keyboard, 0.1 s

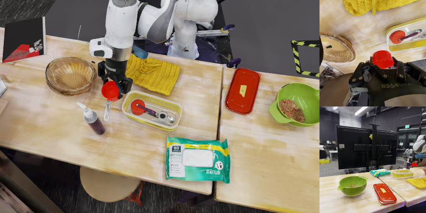R -180 696 422, -24 93 -28, 81 3 -59, 72. Camera 821, 0 89 46, 100 0 0

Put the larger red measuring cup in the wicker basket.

> a10 w11 q4 x40
